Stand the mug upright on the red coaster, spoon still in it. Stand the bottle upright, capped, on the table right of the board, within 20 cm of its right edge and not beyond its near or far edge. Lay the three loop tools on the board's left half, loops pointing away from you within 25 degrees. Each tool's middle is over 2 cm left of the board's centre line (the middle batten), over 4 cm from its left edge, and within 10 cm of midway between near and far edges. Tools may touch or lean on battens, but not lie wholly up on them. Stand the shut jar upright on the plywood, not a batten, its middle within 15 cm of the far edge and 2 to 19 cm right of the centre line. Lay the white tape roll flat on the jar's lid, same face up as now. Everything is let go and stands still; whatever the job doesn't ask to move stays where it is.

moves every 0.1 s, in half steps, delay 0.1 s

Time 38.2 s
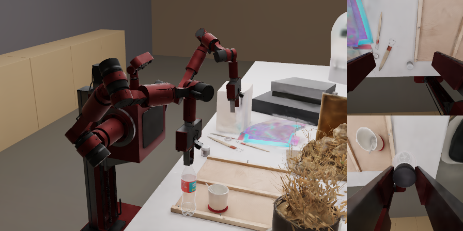C520 R511668579500600499459499409030e455582529 L580668740509600497464501407091e541581811 E501547

R504544460
R503550480
R501544491
R499534498
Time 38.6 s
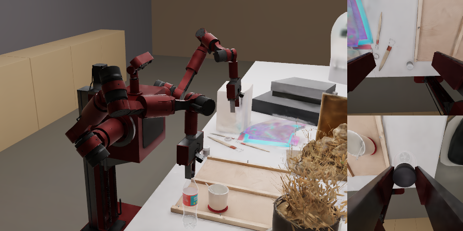C520 R512677571499600499459499409030e454587523 L580668739509600497464501407091e541581811 E501547

R500522500
R500514500
R500506500
hold
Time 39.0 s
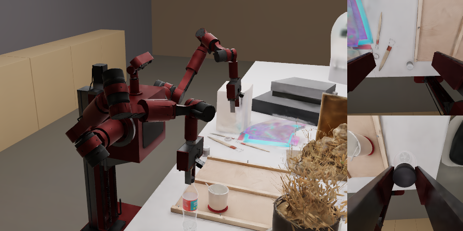C520 R512682571499600499459499409030e456588522 L580668739509600497464501407091e541581811 E501547

hold
hold
R500498500500500500525 L500510506500504500462
R500498500500500500525 L499522515501506502462
R500488500500500500516 L500550534501514502485
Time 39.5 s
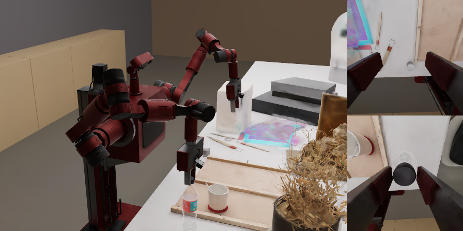C520 R512682571499600499459499409046e456588522 L580669740509600497462501407063e542583812 E501547

R500476500 L499574548501522504500
R499452498 L499594560502526506500
R500432500 L500606568504528505500
R497432493 L496612570504530505500
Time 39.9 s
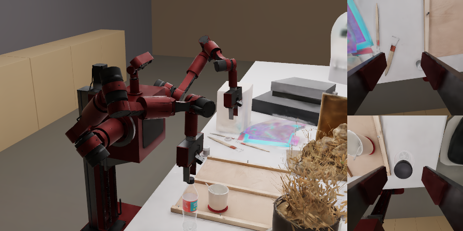C520 R512676571499600499459499409055e454587522 L580686751506600498447502415055e546596823 E501547

R492442486 L496612570502530506500
R492462486 L498606567500528504500
R493480488 L496600563500526504500
R496492491 L496582553501522504500
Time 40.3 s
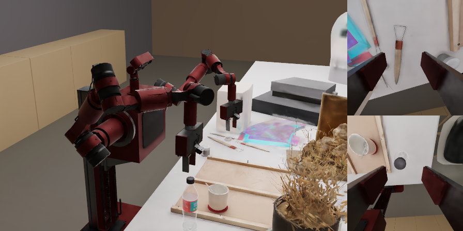C520 R511666568499600499459499409055e450584523 L580709766503600499429501429055e549618836 E501547

R499496496 L498566541501518504500
L499542526501512502500
L497526516501506502500
L499512509
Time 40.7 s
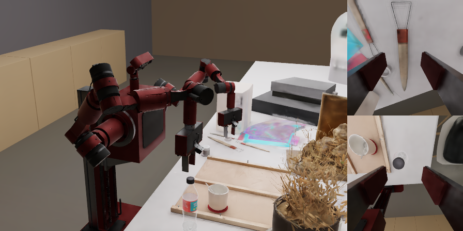C520 R510665568499600499459499409055e449584522 L580721774501600500421500438055e547632843 E501547

L499502503
hold
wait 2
L499512503
L496522506500498500500
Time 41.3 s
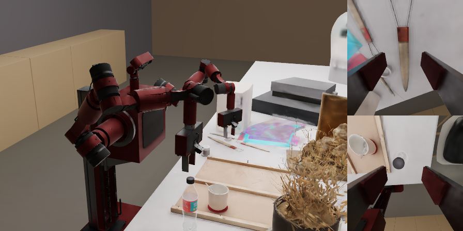C520 R510665568499600499459499409055e449584522 L580723775500600500421500439055e547633844 E501547

L495540508
L493552509500496500500
L494548507
L497540503
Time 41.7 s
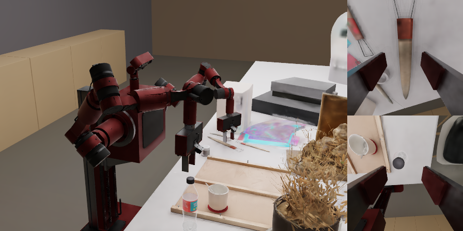C520 R510665568499600499459499409055e449584522 L579731776501600500422501437055e547638845 E501547

L498526501
L498516501
L498506501
hold
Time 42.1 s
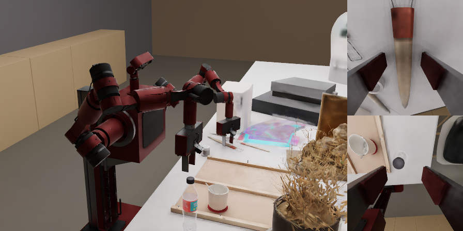C520 R510665568499600499459499409055e449584522 L578736776500600500422500437055e547640845 E501547

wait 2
L500502500
L500504500
hold
L500502500
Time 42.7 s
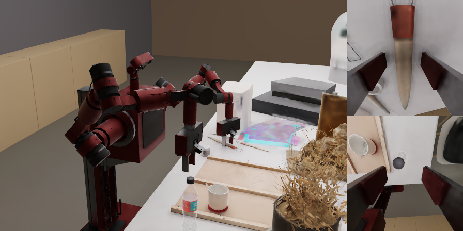C520 R510665568499600499459499409055e449584522 L578737776500600500422500437055e547640845 E501547

L500504500
hold
L500502500
L500504500
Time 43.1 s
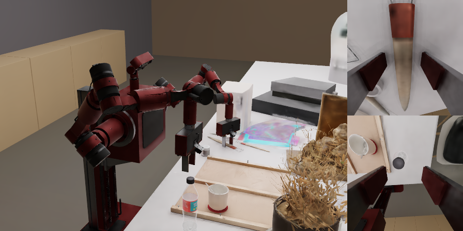C520 R510665568499600499459499409055e449584522 L578738776500600500422500437055e548640845 E501547

hold
L500504500
L500504500
hold
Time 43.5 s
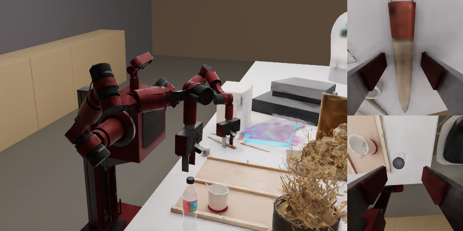C520 R510665568499600499459499409055e449584522 L578738776500600500422500437055e548640844 E501547

hold
L500498500
L500496500
L498494501
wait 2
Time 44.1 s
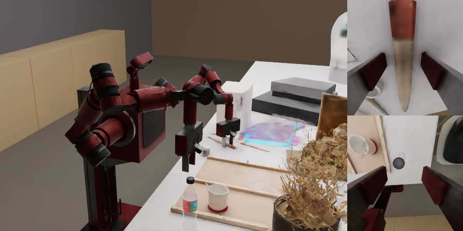C520 R510665568499600499459499409055e449584522 L578738777500600500422500437055e548640844 E501547

hold
hold
L500500500500500500460
L500500500500500500460
L500500500500500500468
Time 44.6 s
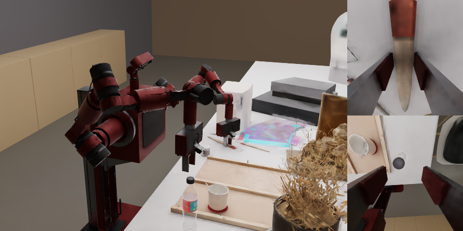C520 R510665568499600499459499409055e449584522 L578738777500600500422500437029e548640845 E501547

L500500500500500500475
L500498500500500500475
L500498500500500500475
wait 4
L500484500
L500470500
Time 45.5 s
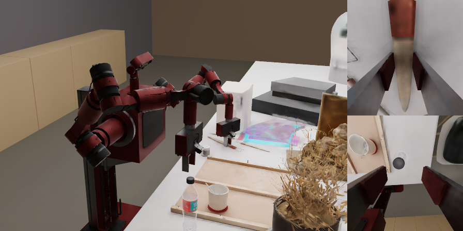C520 R510665568499600499459499409055e449584522 L578738777500600500422500437026e548640845 E501547

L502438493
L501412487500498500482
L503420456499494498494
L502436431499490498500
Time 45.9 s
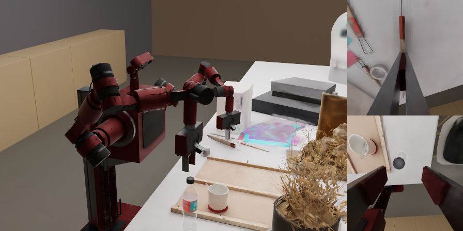C520 R511665568499600499459499409055e449584522 L578725774500600500424500435000e548633842 E501547

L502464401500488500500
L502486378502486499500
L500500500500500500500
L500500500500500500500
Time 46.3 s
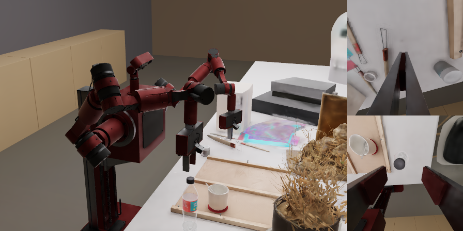C520 R510665567499600499459499409055e450584522 L578718757501600500428500430000e557612825 E501547

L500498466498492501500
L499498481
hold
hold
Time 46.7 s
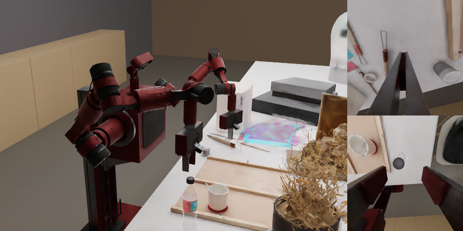C520 R511665567499600499459499409055e449584522 L578718755501600499430500429000e558612824 E501547

hold
L498502511500500500540
L496504523500502500540
L490508548500506500525
L485510570500508500500
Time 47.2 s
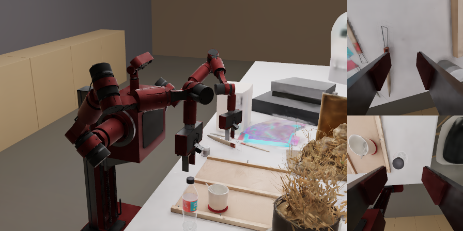C520 R510665567499600499459499409055e449584522 L578719759500600500428500430042e556616828 E501547

L483512579500508500500
L484512581500508500500
L487510567498506501500
L489508551498504501500
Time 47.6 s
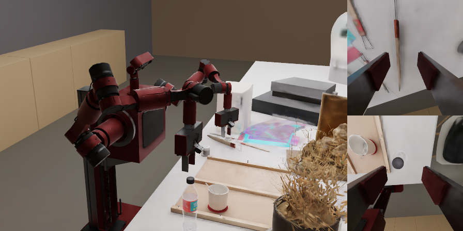C520 R510665567499600499459499409055e449584522 L574721775500600501424501435044e545635845 E501547

L493504533
L495502521
L499502509
hold
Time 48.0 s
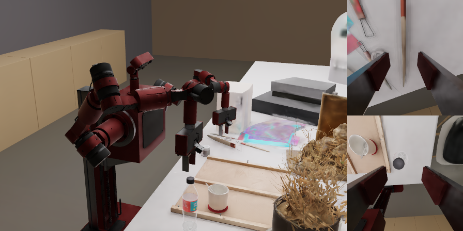C520 R511665567499600499459499409055e449584522 L572723783499600500423500436044e538650852 E501547

hold
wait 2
L500512500500502500500
L500524500
L498540501
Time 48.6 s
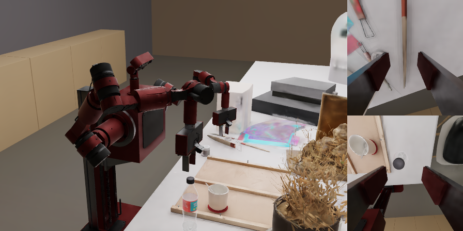C520 R511665567499600499459499409055e449584522 L573724783500600500423500436044e537651852 E501547

L500550500
L498546501500502500500
L498536501
L498524501
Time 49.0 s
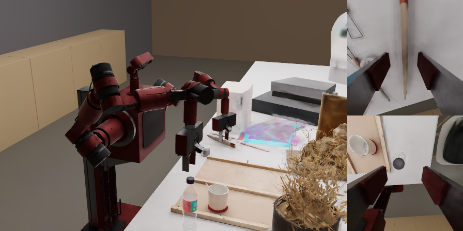C520 R511665567499600499459499409055e449584522 L573733783501600500422501437044e537653852 E501547

L498514501
L500506500
hold
hold
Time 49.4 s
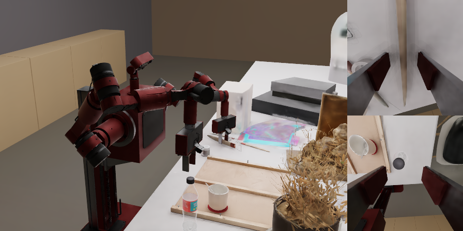C520 R511665567499600499459499409055e449584522 L573736783500600500422500437044e537654852 E501547

hold
L500500500500500500460
L500498500500500500460
L500498500500500500479
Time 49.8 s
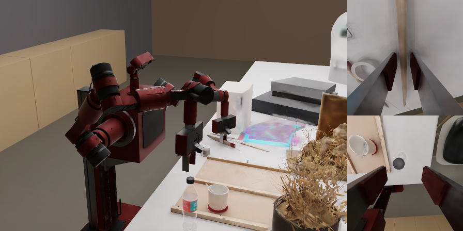C520 R511665567499600499459499409055e449584522 L573736783500600500422500437015e537654852 E501547

L500500500500500500492
L500500500500500500492
L500498500500500500492
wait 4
L500486500
L500474500
L500444496
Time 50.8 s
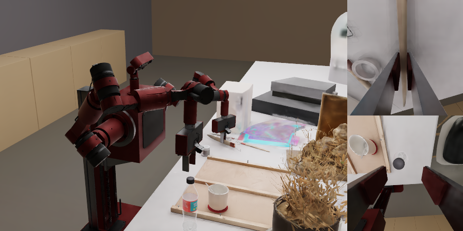C520 R511665567499600499459499409055e449584522 L572734783500600500422500437009e538653852 E501547

L501418491
L502420465
L502432442
L500460413
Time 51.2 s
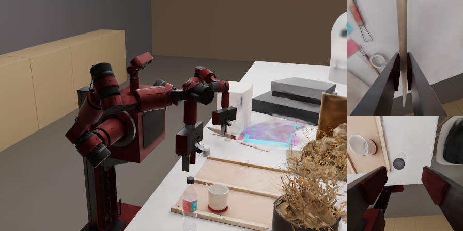C520 R511665568499600499459499409055e449584522 L572720778500600500423500437009e541641848 E501547

L499482389
L496496380
L497500375
L495502372498498501492
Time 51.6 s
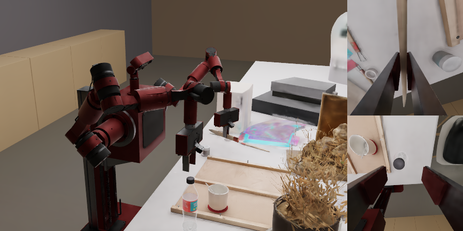C520 R511665568499600499459499409055e449584522 L572716754501600499423500437009e556610824 E501547

L495502372494492502492
L493502372491486505492
L493502372488482507492
L495500372485478510492
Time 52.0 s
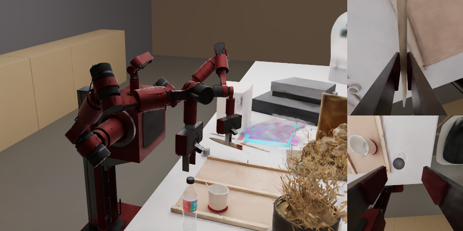C520 R511665567499600499459499409055e449584522 L572716726499600494428495431009e565599796 E501547

L495500372483474511492
L494502370483474513492
L495502372483476513492
L494500381484476514492
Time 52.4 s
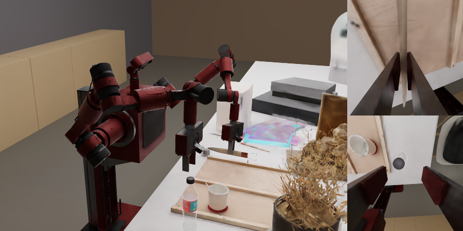C520 R511665567499600499459499409055e449584522 L571716699493598480444480420009e570600778 E501547

L494500387486478514492
L495514400490480512492
L494526410489484511492
L496544437492490507492e521546458
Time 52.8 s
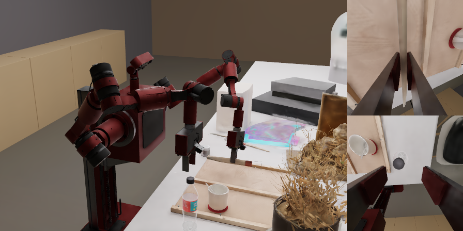C520 R511665567499600499459499409055e449584522 L570717675488594469460467415009e574605765 E501547

L496556461496492506492e521548464
L497558480
L499552492
L499542498
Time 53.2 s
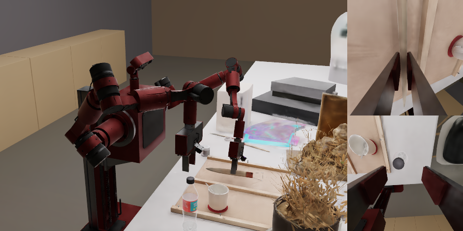C520 R511665567499600499459499409055e449584522 L570728668486593465465463414009e577613757 E501547

L498534501
L498520501
L500512500
L499506498
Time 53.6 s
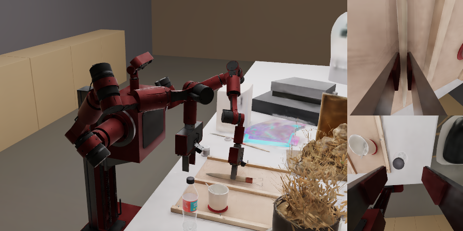C520 R511665567499600499459499409055e449584522 L570734668486593465465463414009e578616755 E501547

hold
hold
hold
hold
L500498500500500500540
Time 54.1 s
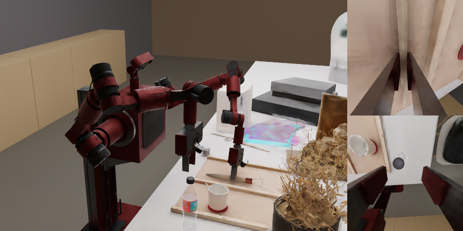C520 R511665567499600499459499409055e449584522 L570734667486593465465463414009e578617754 E501547

L500498500500500500540
L500500500500500500540
L500500500500500500522
L501498502500502500510
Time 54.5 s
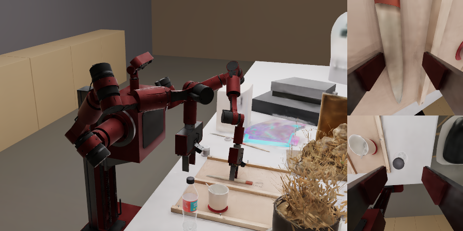C520 R511665567499600499459499409055e449584522 L570734666486592464466462414063e578617754 E501547

hold
hold
hold
hold
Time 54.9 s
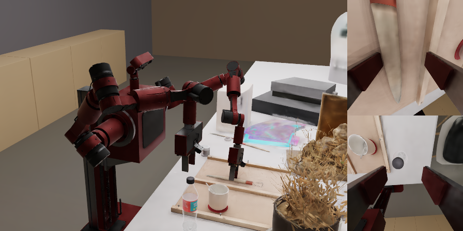C520 R510665567499600499458499409055e449584522 L569734666486592464465462414068e578617754 E501547

L503490507
L504476511
L506448528
L507426540503498501500
L495430572508496505500
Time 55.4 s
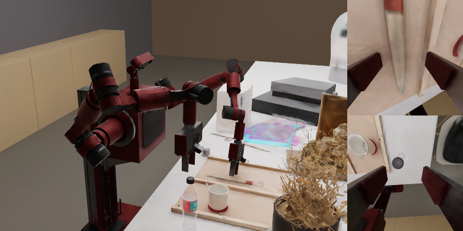C520 R510665567499600499458499409055e448584522 L571727671486593466465463414070e578614760 E501547

L481442597514494508500
L470464614517492511500
L462482621519492512500e484482581
L459488623521492511500
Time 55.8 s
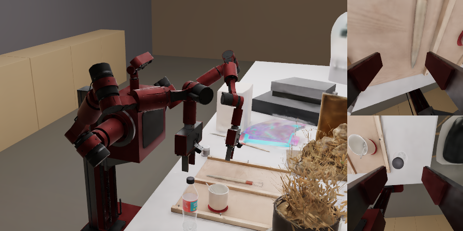C520 R510665567499600499458499409055e449584522 L565718692481595475471471409070e574606776 E501547

L457490623521492511500
L459488622523492510500
L459488623523492510500
L461488617521494509500
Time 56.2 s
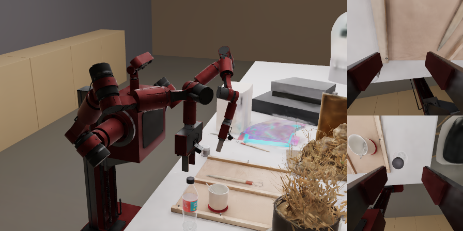C520 R510665567499600499459499409055e449584522 L556716719474596491478485404070e570603791 E501547

L463490610519494510500
L469492589515494507500
L477492569513494506500
L485494546508496504500
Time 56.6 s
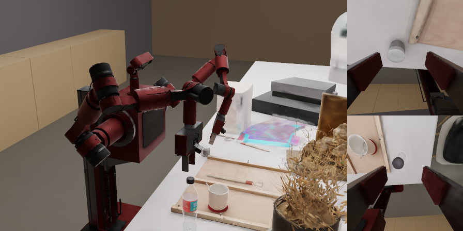C520 R510665567499600499459499409055e449584522 L549714740468595502484497401070e565603803 E501547

L492496529505498502500e495512526
L496498512
hold
hold
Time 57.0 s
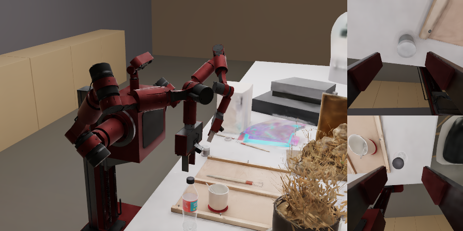C520 R510665567499600499459499409055e449584522 L547714746466594505485500401070e564604808 E501547

hold
L497510499
L495522498
L488542496
L483558496
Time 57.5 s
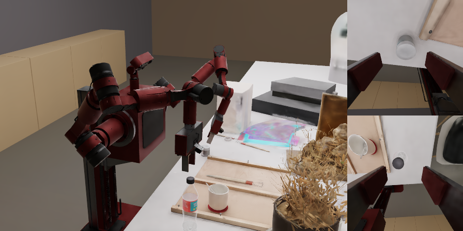C520 R510665567499600499459499409055e449584522 L547717745467594505485500401070e565606807 E501547

L482558498
L483550500
L484538502
L487532500
